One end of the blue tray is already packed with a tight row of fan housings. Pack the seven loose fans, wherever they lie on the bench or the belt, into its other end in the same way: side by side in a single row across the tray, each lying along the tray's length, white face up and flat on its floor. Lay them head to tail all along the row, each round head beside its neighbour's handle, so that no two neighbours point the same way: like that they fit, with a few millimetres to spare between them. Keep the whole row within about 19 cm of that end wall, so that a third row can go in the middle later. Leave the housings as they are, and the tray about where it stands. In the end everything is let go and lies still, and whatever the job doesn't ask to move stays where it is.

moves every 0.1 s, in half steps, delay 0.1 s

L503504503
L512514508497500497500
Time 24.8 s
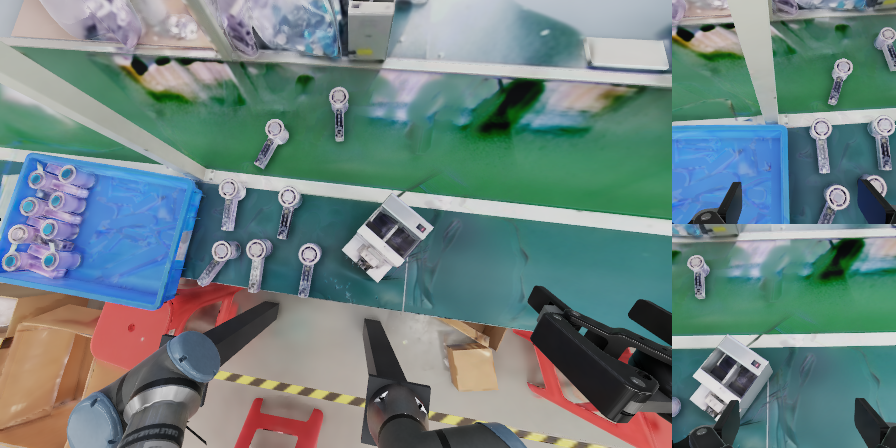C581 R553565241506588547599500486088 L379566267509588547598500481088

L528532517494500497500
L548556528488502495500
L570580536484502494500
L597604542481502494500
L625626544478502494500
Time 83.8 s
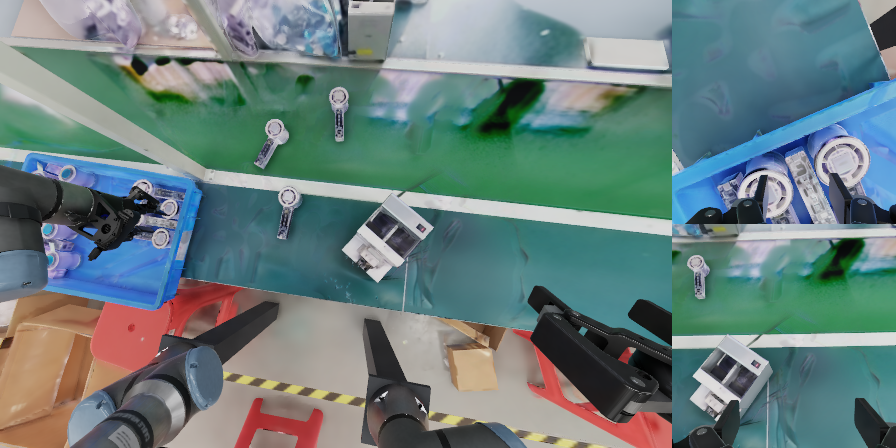C581 R553565241506588547599500486088 L374641275500600499440499420051

L753516563501616499500
L707512546500592500500
L738518530500602500500
L754522512500604500500
L704518505501584499500
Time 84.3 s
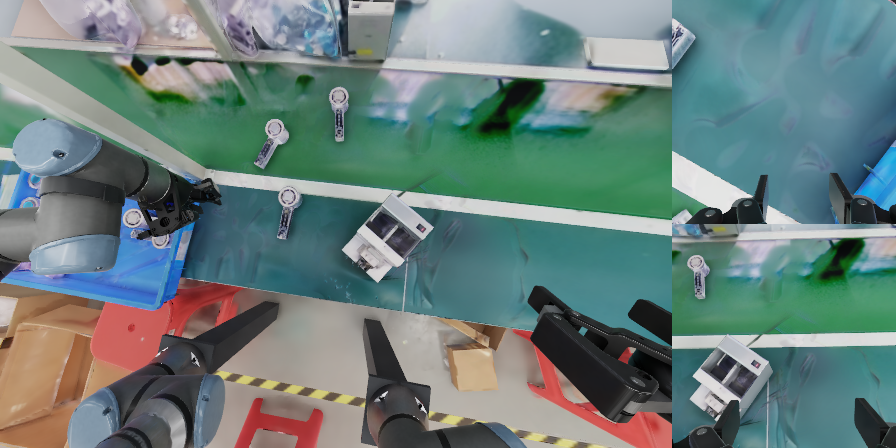C581 R553565241506588547599500486088 L408643284500600499407499463051

L716520489501586499500
L708522476501582499500
L695522470501576499500
L660518470500562500500
L609512478500542500500
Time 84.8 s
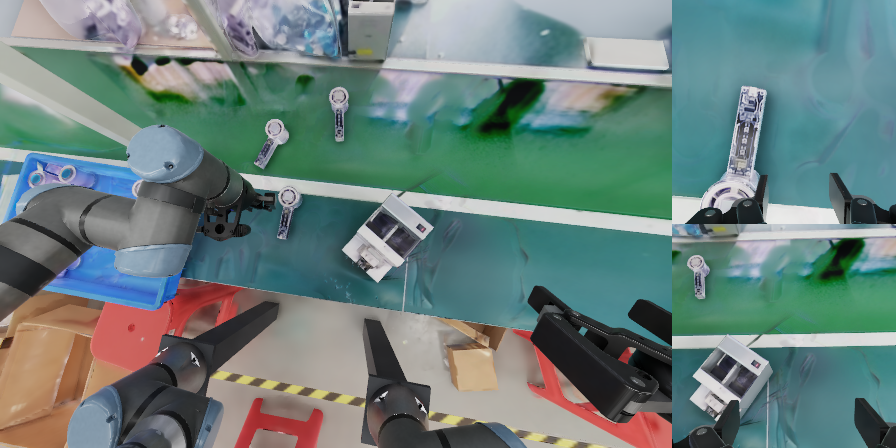C581 R553565241506588547599500486088 L440647282500600500400500507051

L566506487500526500500
L535502494500514500500
L517500499501508499500
L507498501
L503498503
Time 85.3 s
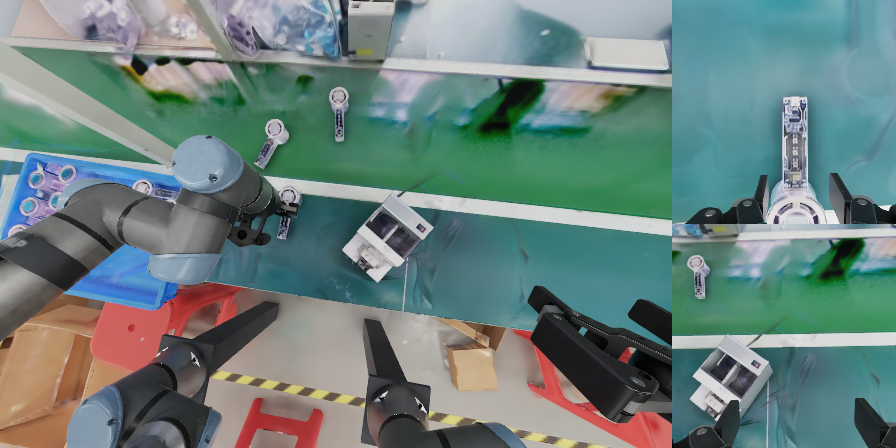C581 R553565241506588547599500486088 L451648279500600499402500521051

hold
hold
L499510499
L499520499
L497528497
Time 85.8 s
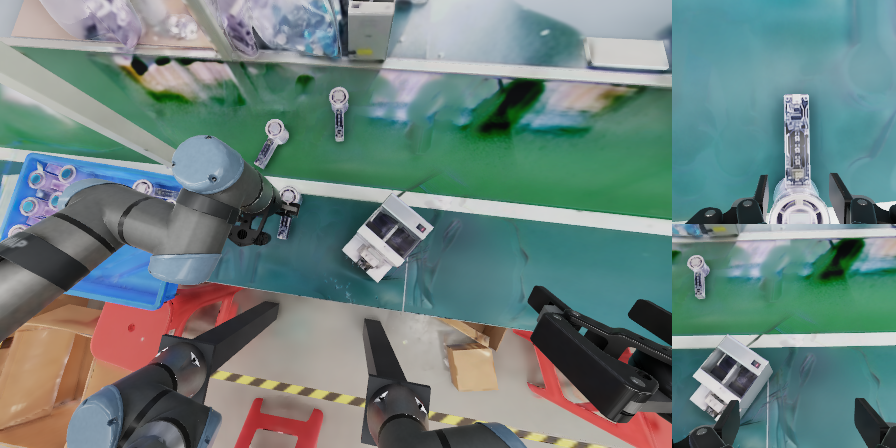C581 R553565241506588547599500486088 L451648280501600500403500522051

L497534497
L497532497
L497528497
L497526497
L497524497
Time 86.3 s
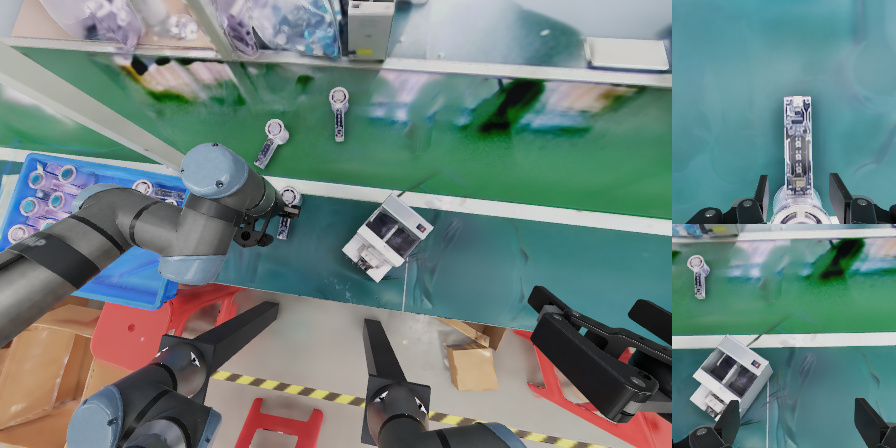C581 R553565241506588547599500486088 L451652279501600500403501522051

L497522497
L497522497
L499522499
L499522499
L499522499
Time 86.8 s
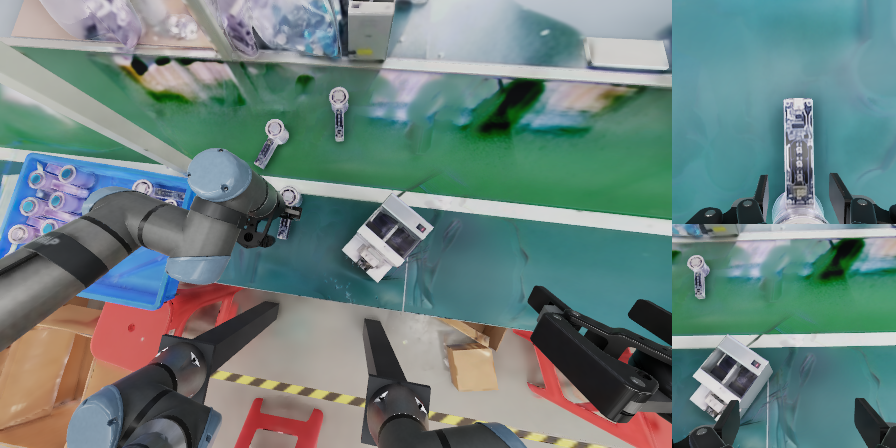C581 R553565241506588547599500486088 L451655279501600500403501522051

L499522499
L499522499
L499522499
L499524499
L499526499
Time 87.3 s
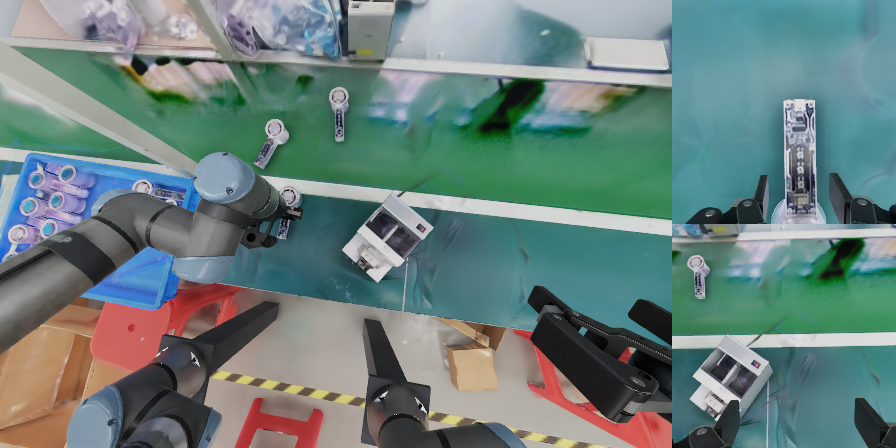C581 R553565241506588547599500486088 L451658279501600500403501522051

L499532499
L499536499
L499528499499498501460
L499520499499498501460
L499510499499498501460
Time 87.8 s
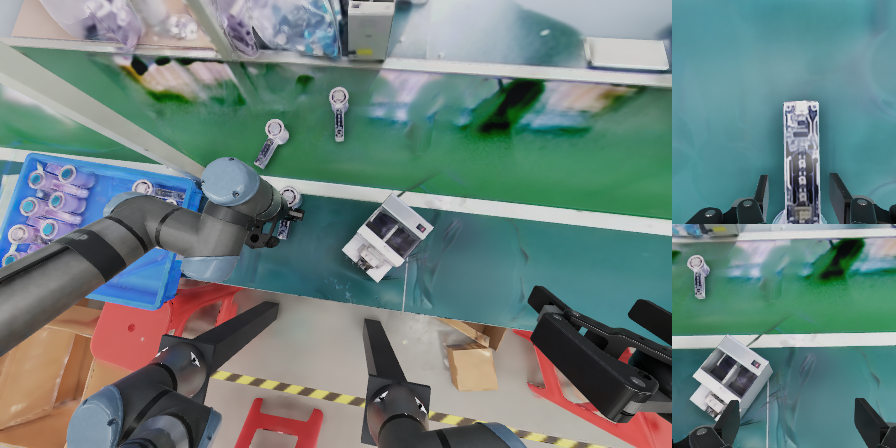C581 R553565241506588547599500486088 L451662279501600500403501522051

L499504499
L499500499500498500461
L499496499500498500474
L499458499500500500474
L499420499500500500474
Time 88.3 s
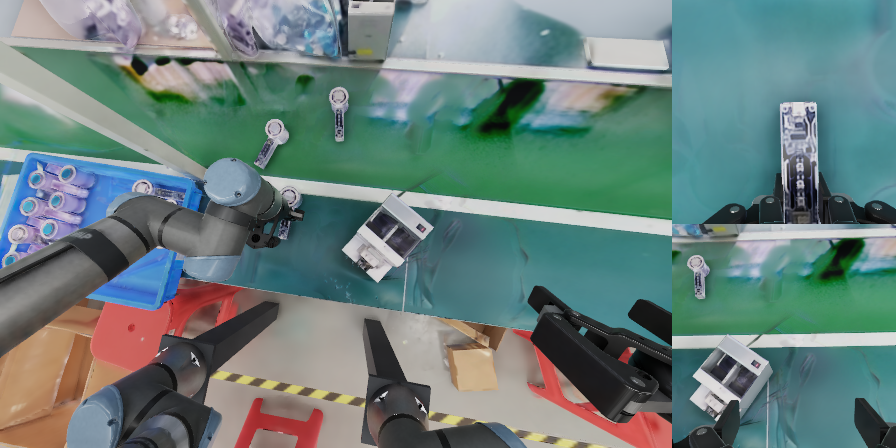C581 R553565241506588547599500486088 L451663279500600500402500522027

L487396496
L474382496
L464382492
L456384489
L463412490
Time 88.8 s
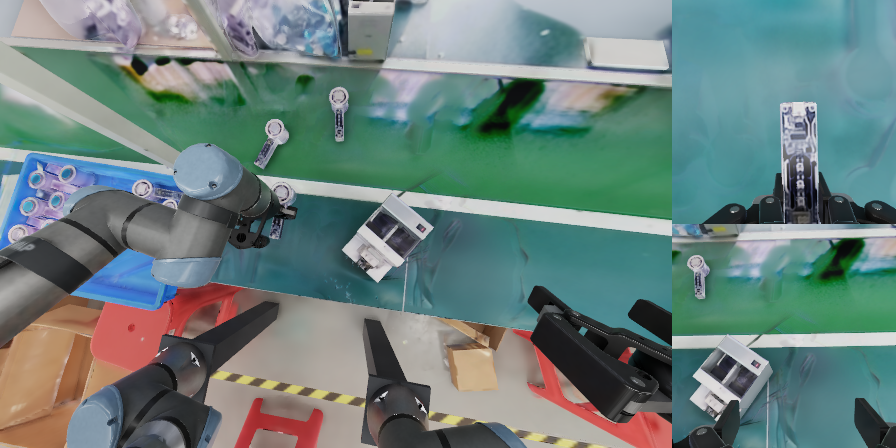C581 R553565241506588547599500486088 L449649278500600500402500522027

L473440494
L483466498
L490482499
L494490500
L497494500
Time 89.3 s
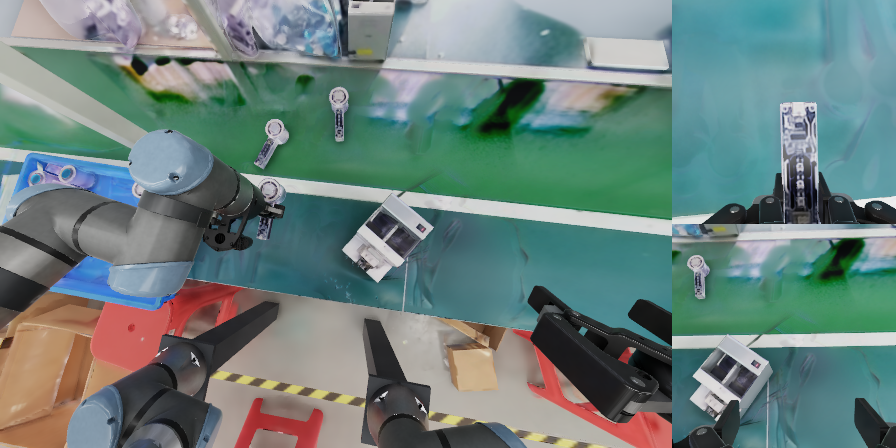C581 R553565241506588547599500486088 L445640277500600500402500522027

L499496501
hold
hold
L489500503500494500490
L457500509500482500490
L409496517500464500490
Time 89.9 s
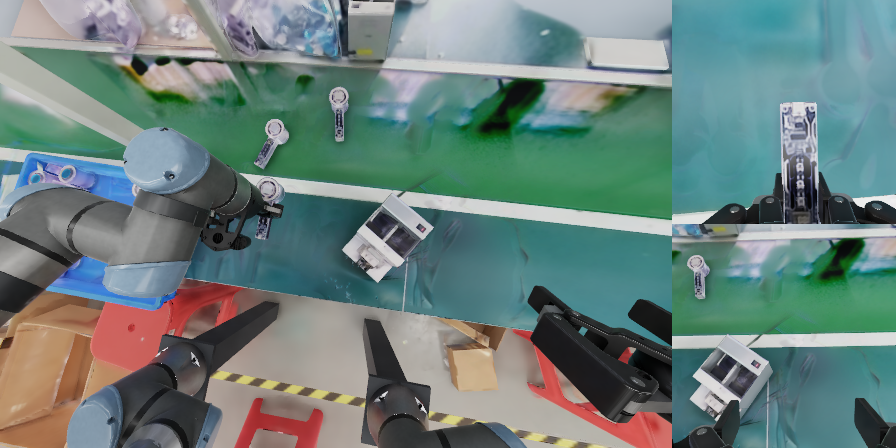C581 R553565241506588547599500486088 L444639277500600500402500521027

L351496518499444501490
L297494515499422501490
L249494502499402501490
L295496497500420500490
L274500478500408500490
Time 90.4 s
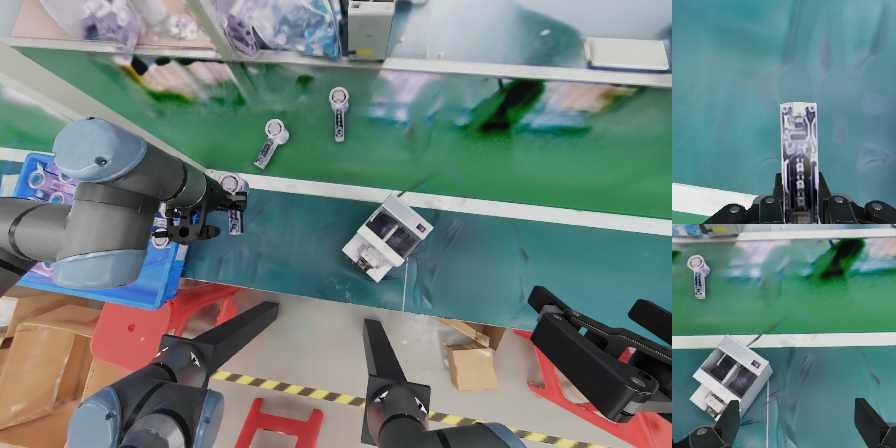C581 R553565241506588547599500486088 L417638280500600500401500485027

L262502456499398499490
L238506431499382499490
L292506437499404499490
L294510417499398499490
L304514400499394499490
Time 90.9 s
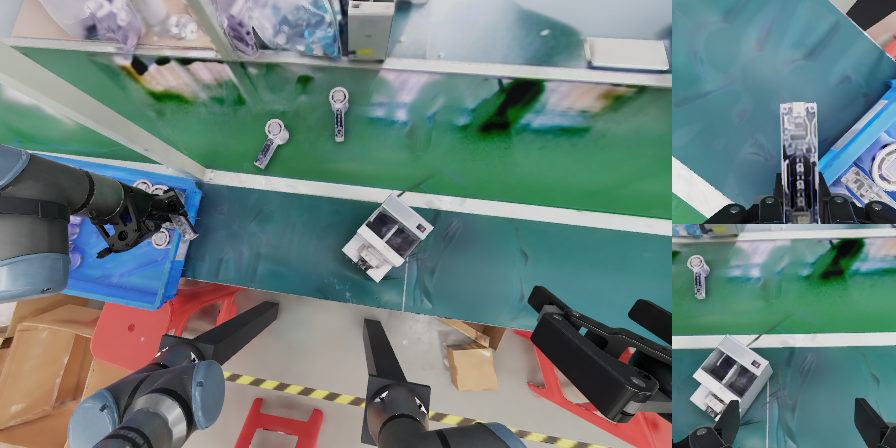C581 R553565241506588547599500486088 L385638275500600500419500441027

L308518384499388499490
L322522375499388499490
L346524378499396499490
L379522392500412500490
L416518418500434500490
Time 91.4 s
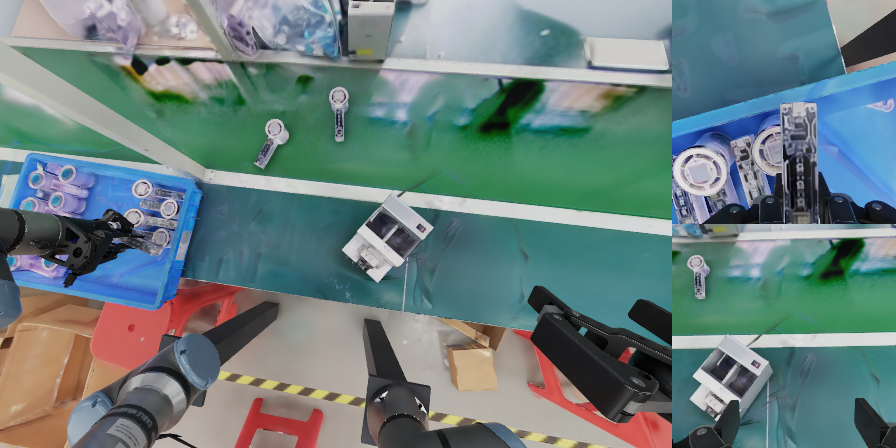C581 R553565241506588547599500486088 L355640257501600500467500406027

L449514446500458500490
L473510467500476500490
L489506482500488500490
L495504490
L500504494
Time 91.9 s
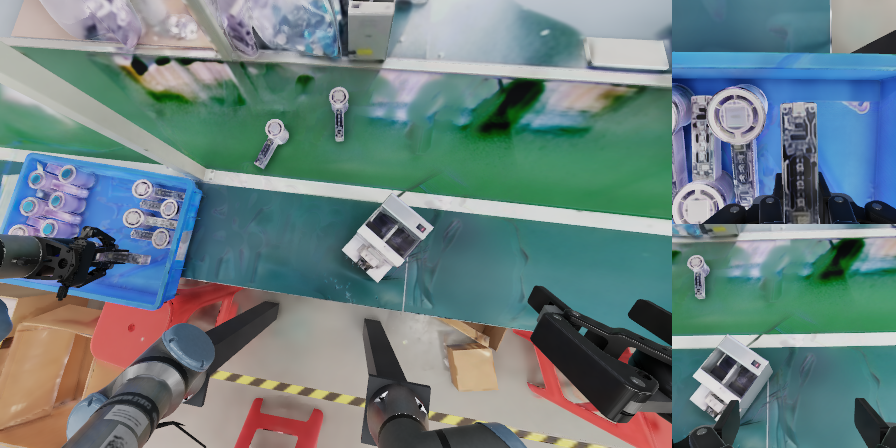C581 R553565241506588547599500486088 L349641250501600500484500401027

L500504497
hold
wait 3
L502512504
L502522507
L503532511500502500490
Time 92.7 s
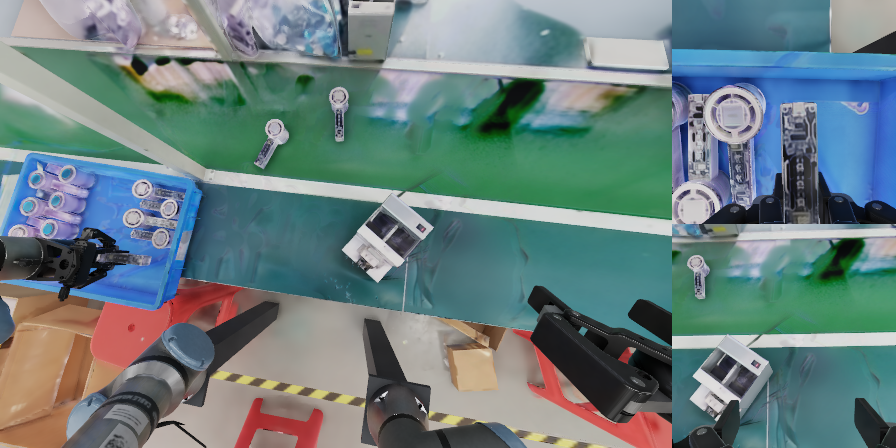C581 R553565241506588547599500486088 L349643250501600500485500401027

L503540514
L505544515499504501490
L503540514
L503542511
L502542510
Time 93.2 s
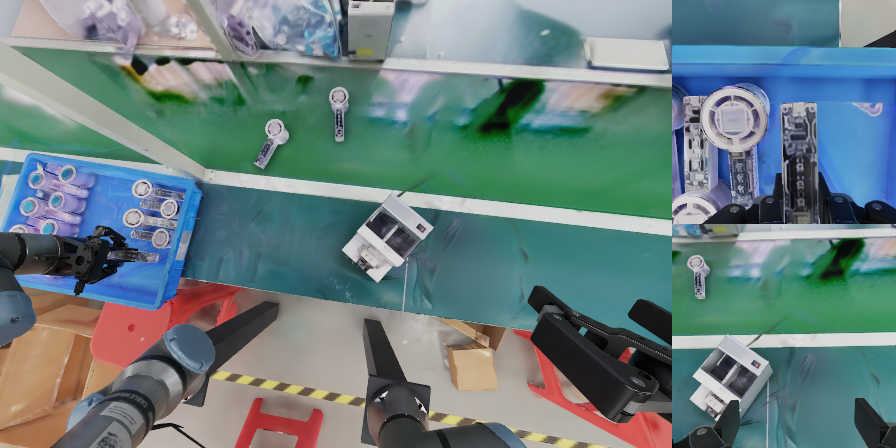C581 R553565241506588547599500486088 L349648252500600500484500401027

L502544510
L502546507
L502548507
L502538504
L502538507
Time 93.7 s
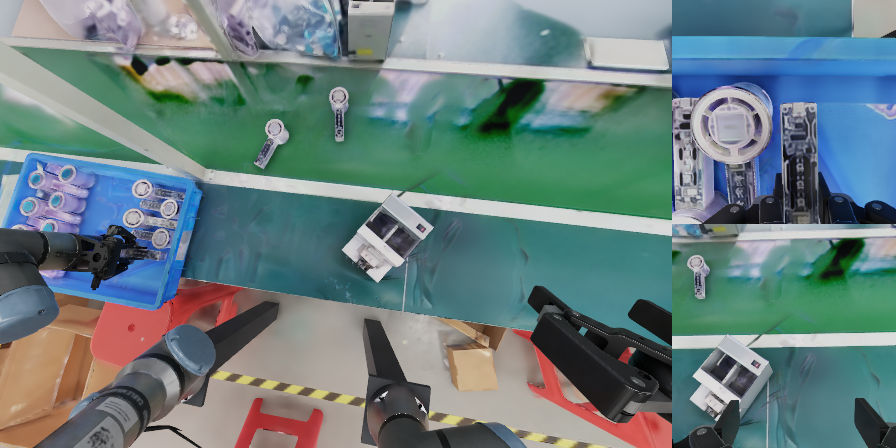C581 R553565241506588547599500486088 L349655253500600500484500401027

L502538507
L502540507
L502534507
L502528504
L500518503500500500514
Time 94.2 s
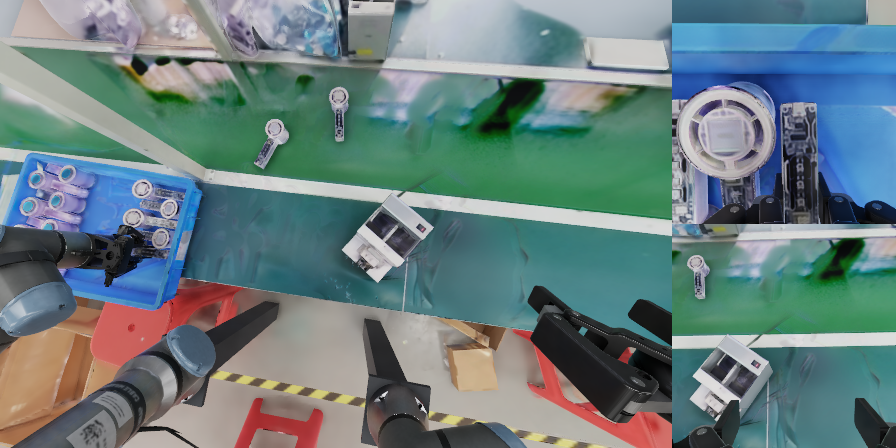C581 R553565241506588547599500486088 L349661254500600500484500401027

L501512501500500500508
L501504501500500500508
L501500501500500500508
L500500500500500500506
hold
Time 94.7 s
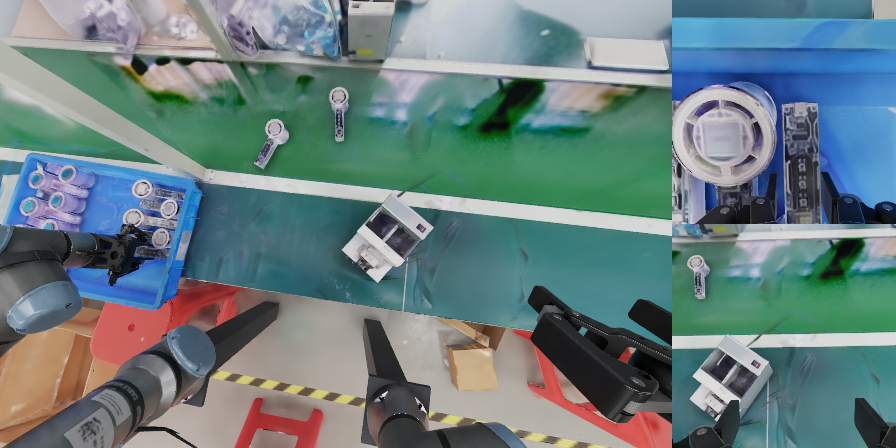C581 R553565241506588547599500486088 L349662254500600500484500401036

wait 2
L500498500
L501496501
L501496501
L501496501
L501496501
L500494503
L499488501
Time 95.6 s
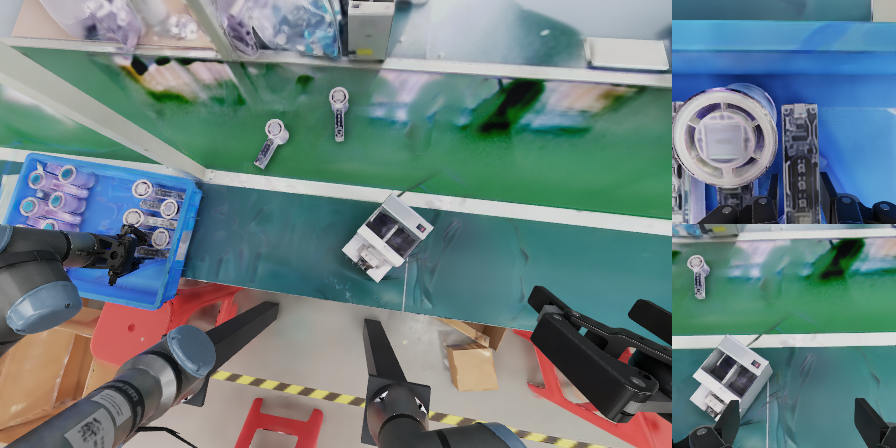C581 R553565241506588547599500486088 L350662254500600500484500401034

L499482501
L500468500
L500456500
L498436496
L498420493
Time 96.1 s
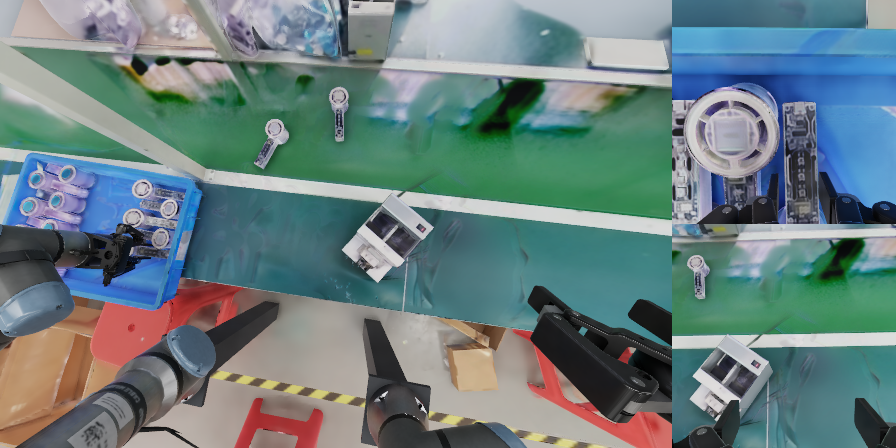C581 R553565241506588547599500486088 L350658254500600500484500401034

L495398476500502500516
L493382461500502500516
L494404465500500500516
L496432472500500500516
L498462482500500500506
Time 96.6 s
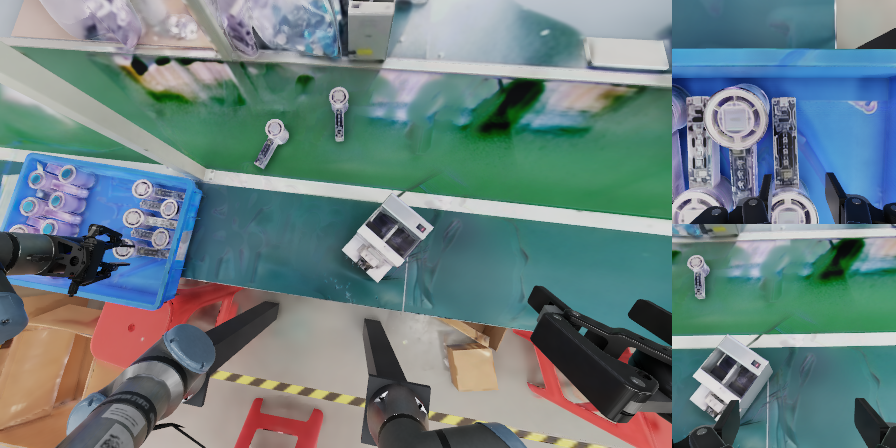C581 R553565241506588547599500486088 L349644251500600500483500401048

L498482490
L498492496
L499496499
hold
hold
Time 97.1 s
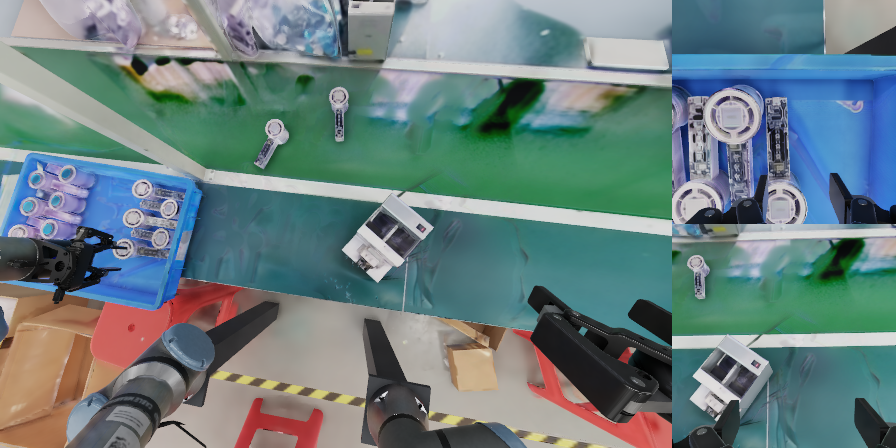C581 R553565241506588547599500486088 L349640249500600500483500401051

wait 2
L503502503
L512498514503496500500
L524494530503490500500
L542488549506484500500
L563482568507476501500
L584478582508470500500
L605474593510466498500
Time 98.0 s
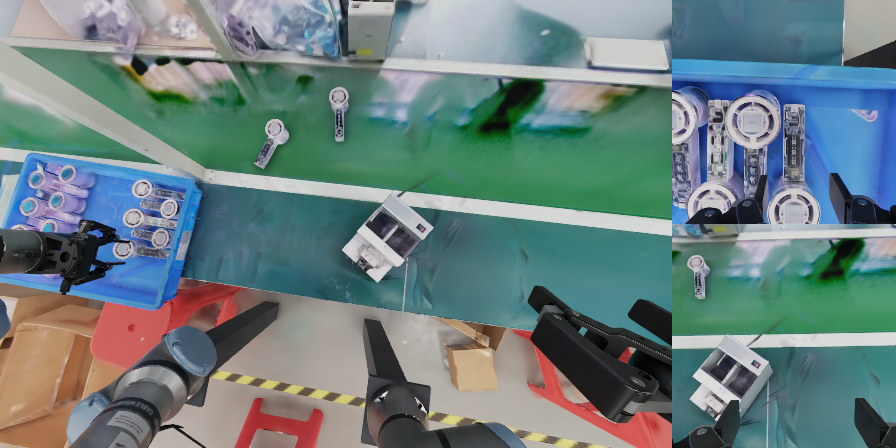C581 R553565241506588547599500486088 L354639256499600502491502400051

L625472600511462497500
L641470601511460494500
L655470598511460494500
L663472589510460492500
L664474579509462490500
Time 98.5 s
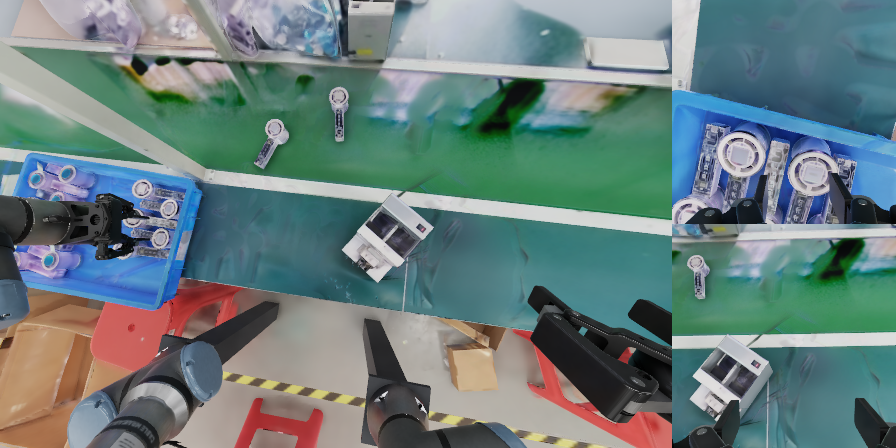C581 R553565241506588547599500486088 L371635269500600507509507401051

L659476566508466491500
L647480553507470490500
L626482539505474491500
L595488527504482493500
L563492517503488494500
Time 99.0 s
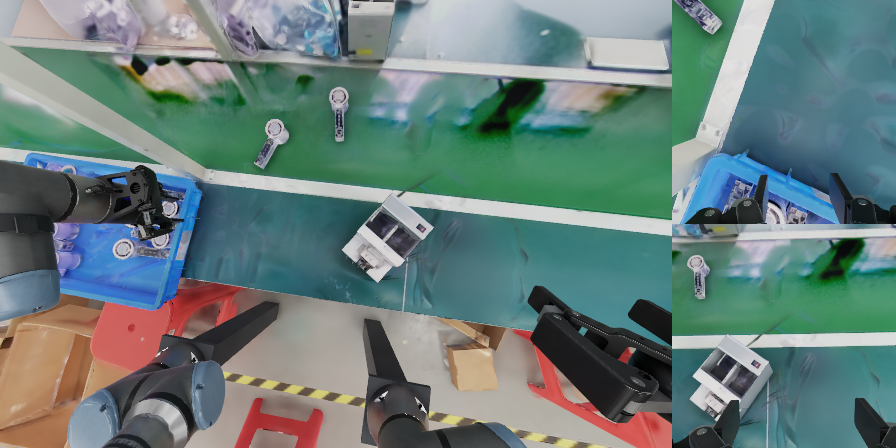C581 R553565241506588547599500486088 L393631279503599511526510404051

L537496510503494497500
L520498505
L511500502
L507500501
L506500500
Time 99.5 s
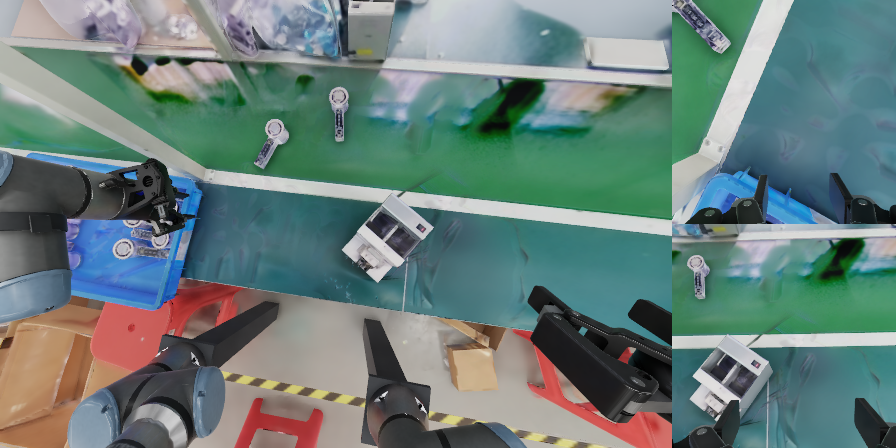C581 R553565241506588547599500486088 L399630280504599513530511405051

hold
hold
hold
L500502506500498500500
L507504525501490499500
L517506553505482494500
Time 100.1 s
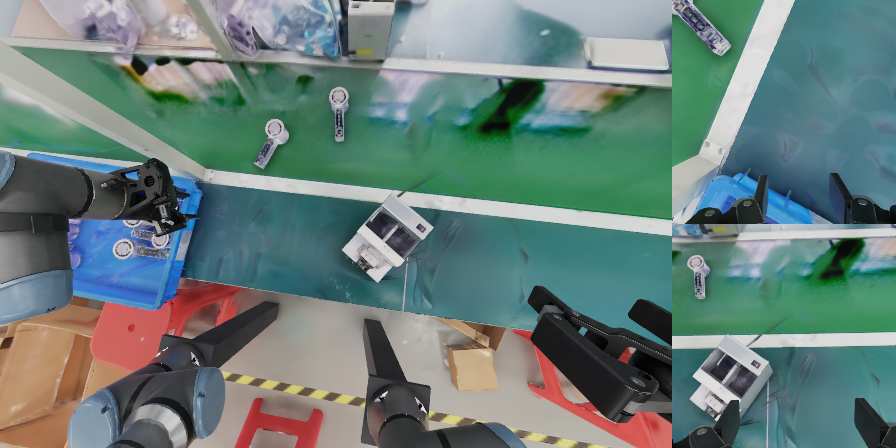C581 R553565241506588547599500486088 L400631281505599513530511405051

L531510588508470491500
L548516620512460487500
L566524647515450481500
L581534666517444475500
L596544677517440472500
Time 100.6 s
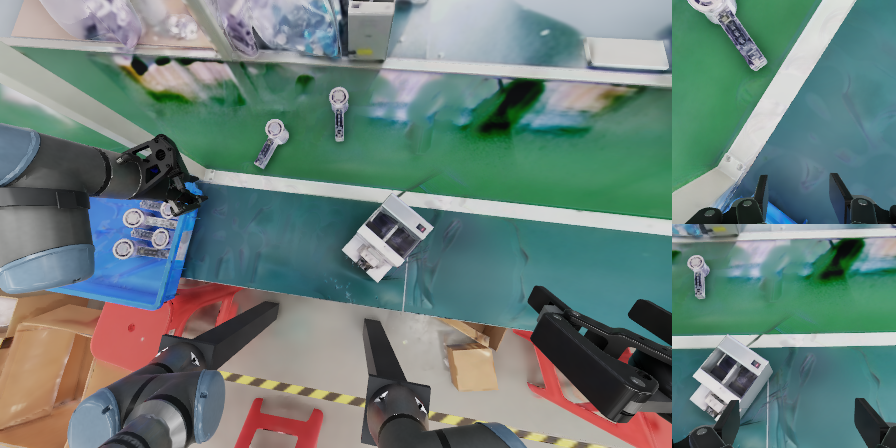C581 R553565241506588547599500486088 L405633294507598518546513412051

L607554682518438468500
L616564676515438465500
L619570663514440464500
L619572646511444464500
L609568624508450467500
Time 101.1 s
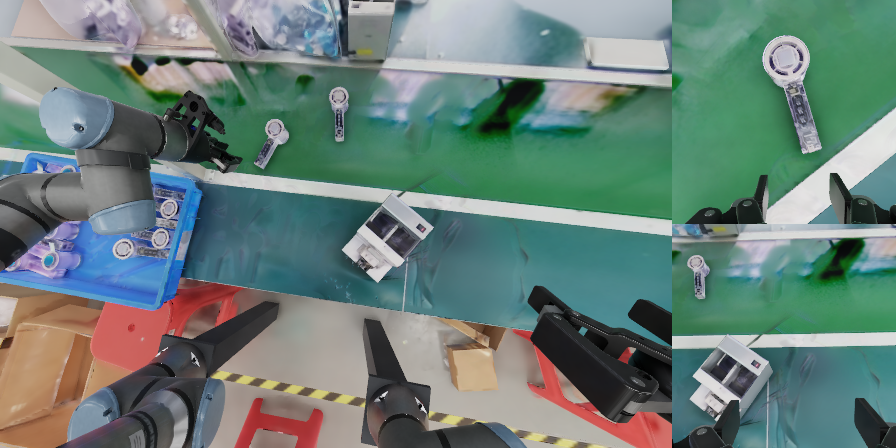C581 R553565241506588547599500486088 L421641320515594530573510432051

L594560599506460470500
L570546572503470479500
L546530545502482486500
L525518526502490491500
L512508514501494496500
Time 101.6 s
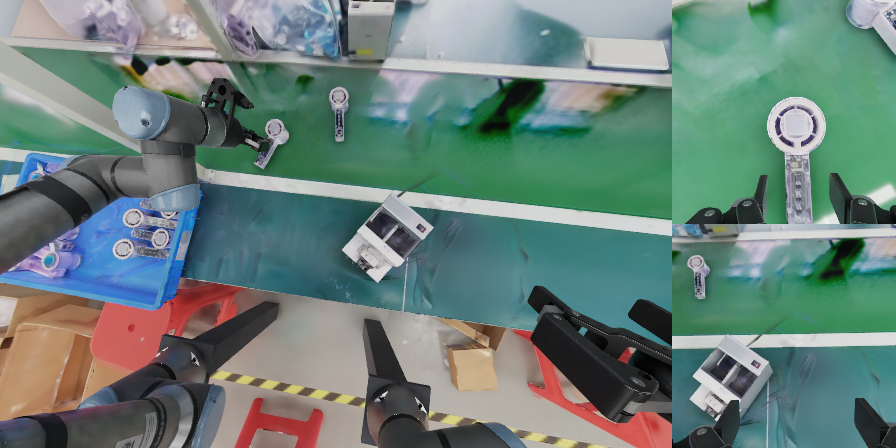C581 R553565241506588547599500486088 L434649334521591537586501448051

L505504507
L502500504
hold
L499510501
L499522501
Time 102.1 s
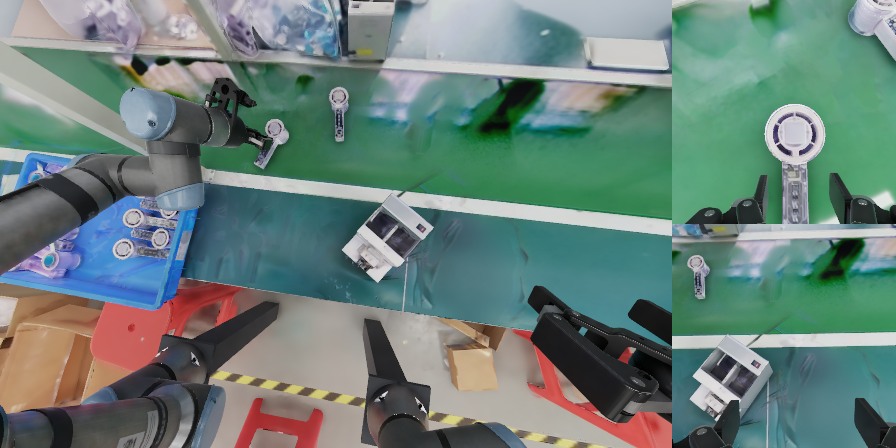C581 R553565241506588547599500486088 L435650335522590538587500450051

L497530500
L497536497
L497536497
L497536497
L497534497
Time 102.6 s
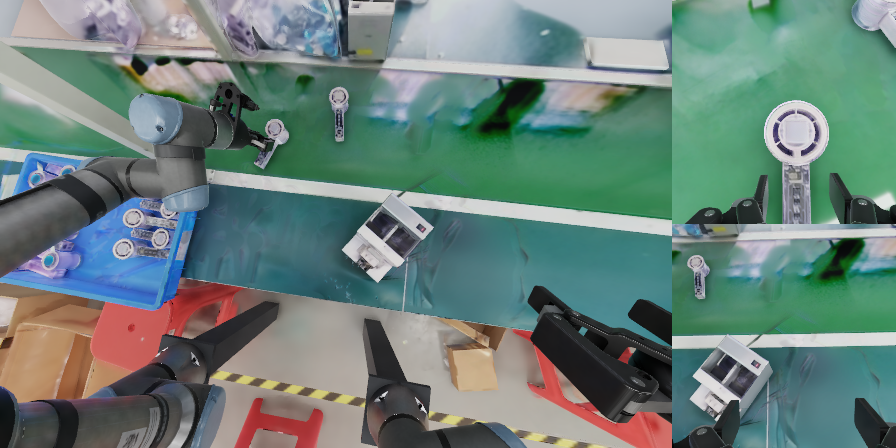C581 R553565241506588547599500486088 L435653336522590538587500450051

L497534497
L497534497
L497534497
L497534497
L497534497
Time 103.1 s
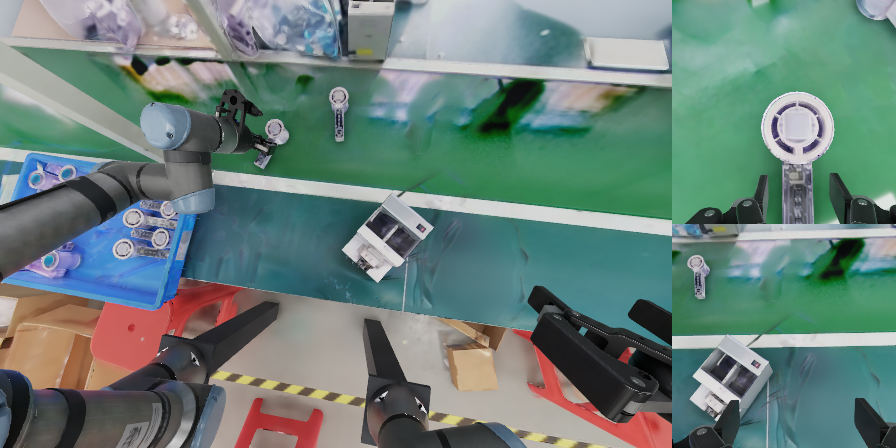C581 R553565241506588547599500486088 L435658336522590538587500450051

L497538497
L497542497
L497532497500502500460
L497522497500502500460
L497512497500502500460
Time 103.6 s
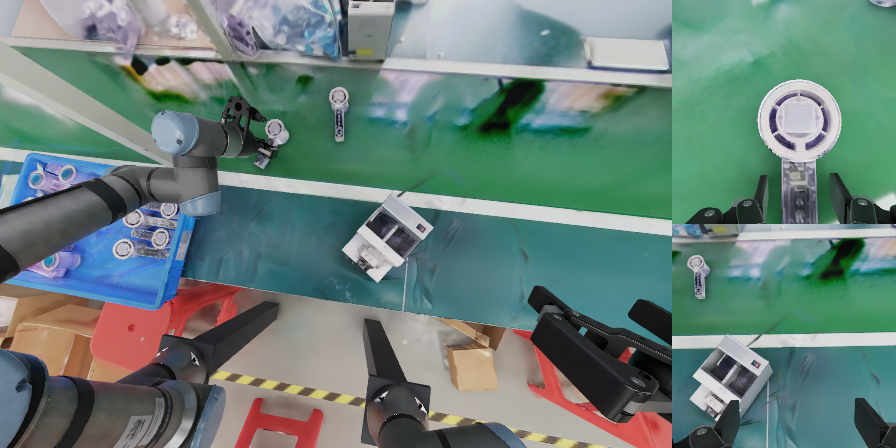C581 R553565241506588547599500486088 L435663336522590538587500450051

L497504497
L497500497499500501461
L497498497499500501474
L497458497499500501474
L497418500499500501474
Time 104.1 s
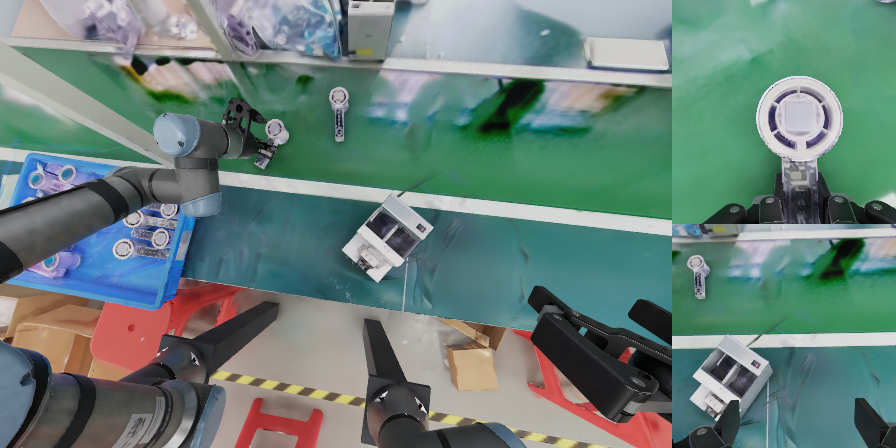C581 R553565241506588547599500486088 L435664335522590538586500449027

L491392492
L482380484
L475380474
L467382468
L473412473
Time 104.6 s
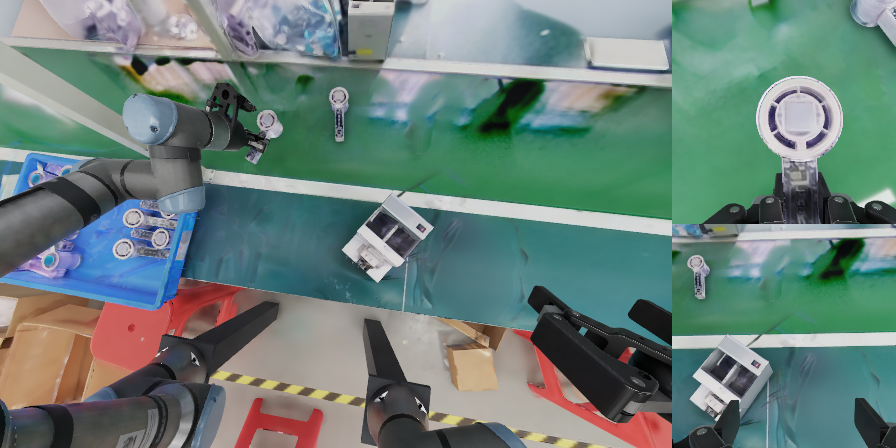C581 R553565241506588547599500486088 L433649333522590537586500449027

L481440480
L488464486
L493482493
L496490496
L497494497
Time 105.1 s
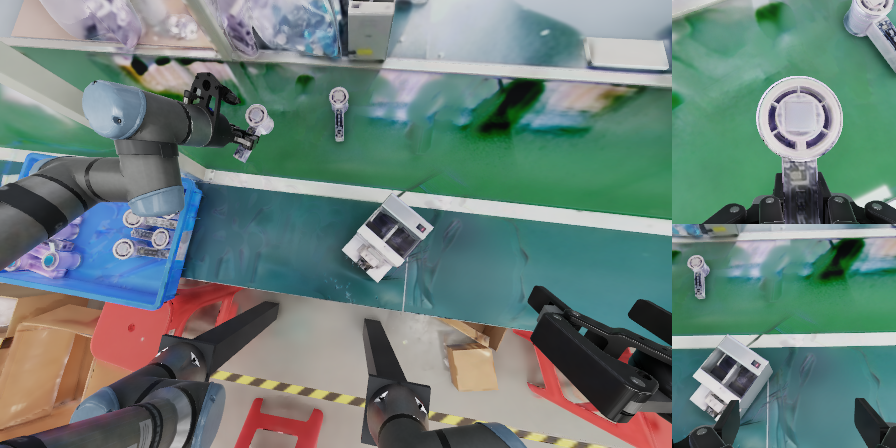C581 R553565241506588547599500486088 L431641331522590537586500449027

hold
hold
hold
hold
hold
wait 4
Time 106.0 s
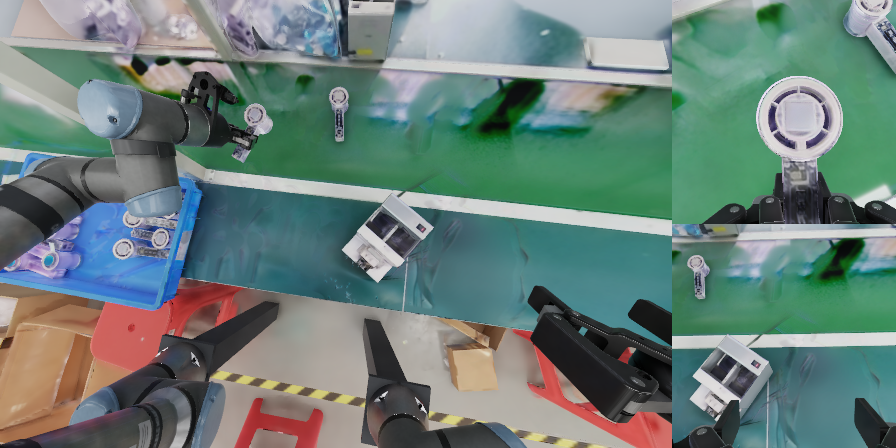C581 R553565241506588547599500486088 L431641331522590537586500449027

L497502497
L488500489497506503490
L473498473495512506490
L454496453491522510490
L436492434487530515490
L422490413482538519490
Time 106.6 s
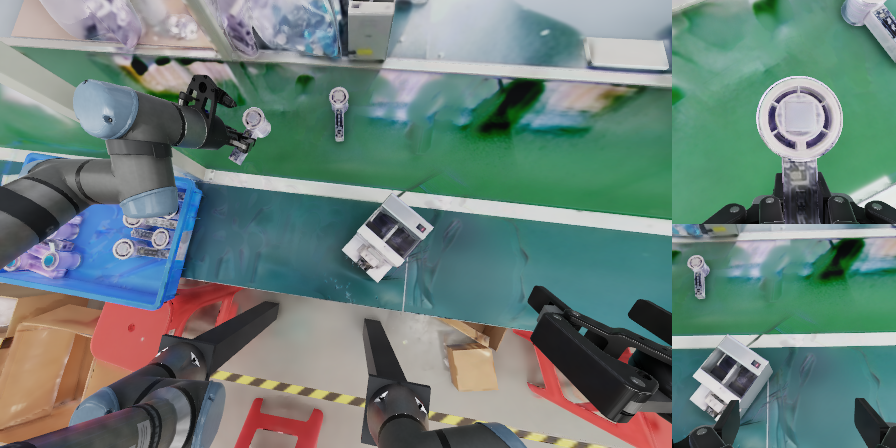C581 R553565241506588547599500486088 L428641328521591534584501446027

L412490392480546519490
L405488376477552519490
L403488357475556518490
L405486346472560515490
L412484336472562510490
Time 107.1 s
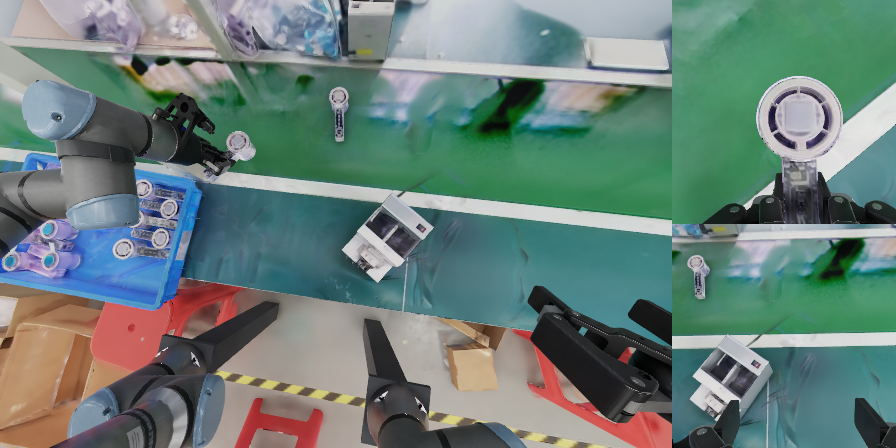C581 R553565241506588547599500486088 L415640312518596520568502427027

L420484332472562507490
L431484332472560501490
L442484338474558498490
L452484351477552495490
L461484367480546492490
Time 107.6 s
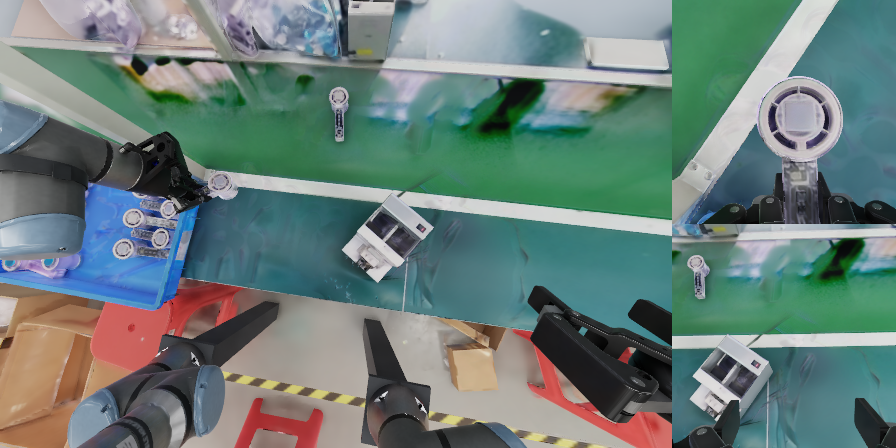C581 R553565241506588547599500486088 L403638288518598500542492410027

L472486391484538494490
L482490419490528493490
L489492447493518496490
L494496468496510496490
L496496483
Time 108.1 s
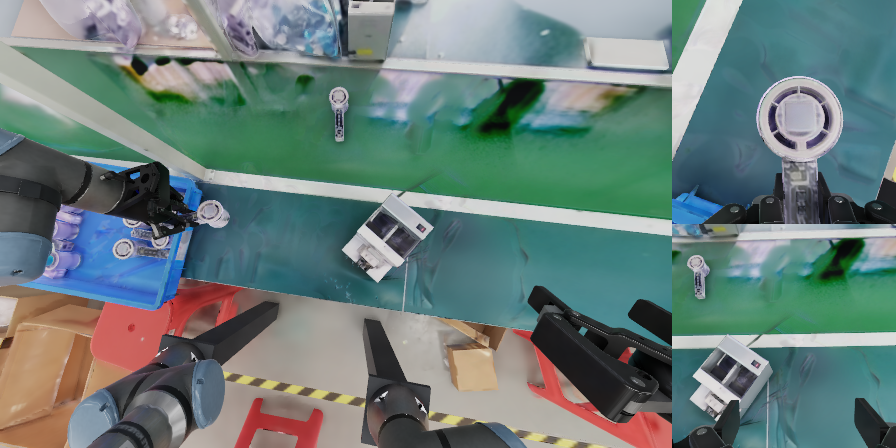C581 R553565241506588547599500486088 L399636273520597489525484404027

L498498490
L500498494
hold
L494500497
L481500497500502500490
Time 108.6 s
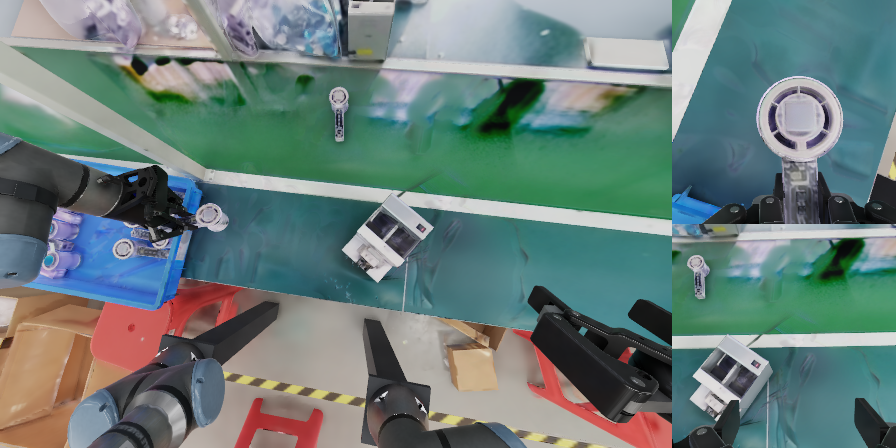C581 R553565241506588547599500486088 L399636271520597487523483404027

L461504492500506497490
L436506485501510496490
L411508476501514493490
L389510467504516490490
L375512456504520487490
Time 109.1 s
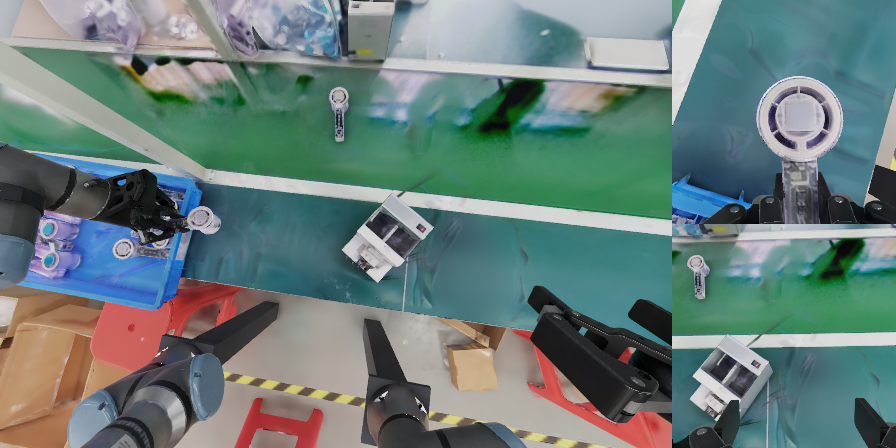C581 R553565241506588547599500486088 L391637269522597487518483403027

L363514445505522486490
L360516434506524481490
L358516424509524481490
L363516416510526480490
L371514410513526480490
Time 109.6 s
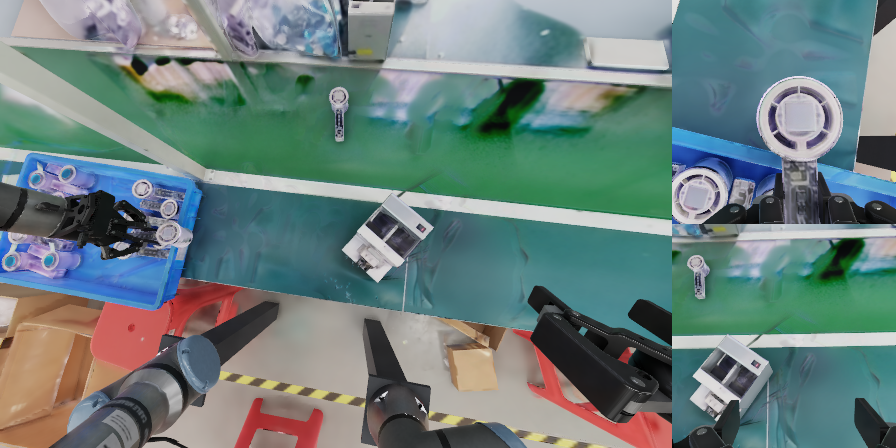C581 R553565241506588547599500486088 L372639261528595487506484401027

L382514406515524478490
L395514407516522479490
L411512411518520481490
L425510418518518484490
L440508429516516485490
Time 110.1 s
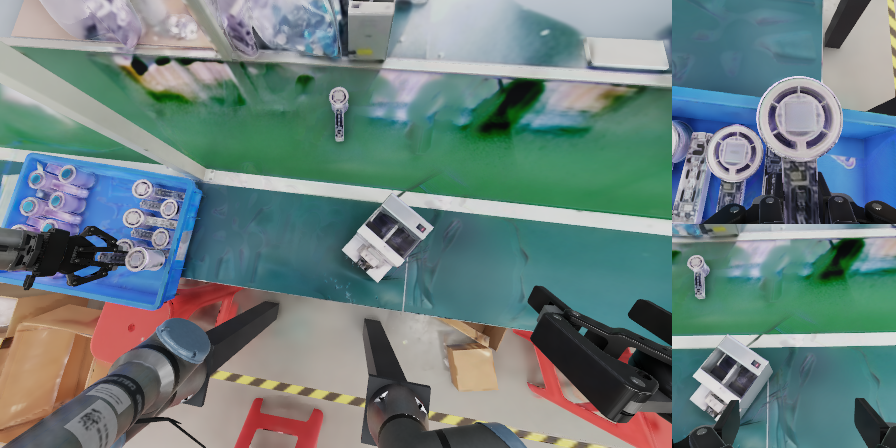C581 R553565241506588547599500486088 L355641247537592490493492401027

L453508441514514488490
L468506458511510491490
L479504473507506495490
L488502484504504498490
L494502492
